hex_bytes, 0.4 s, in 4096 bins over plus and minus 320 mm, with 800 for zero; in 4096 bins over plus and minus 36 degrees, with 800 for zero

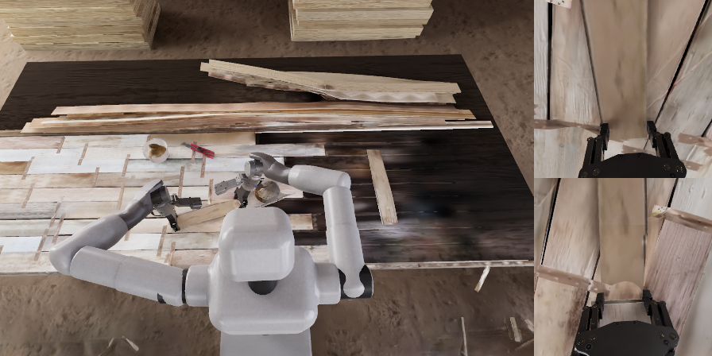R -132 1208 567, -35 93 -13, -34 0 94, 55. L -389 1208 476, 2 100 1, 32 0 -95, 53. Camera 1224, 0 87 50, 100 0 0

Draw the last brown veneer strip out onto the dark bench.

7FE7FD7FE8008008003DA7677FE7FC80080080084D
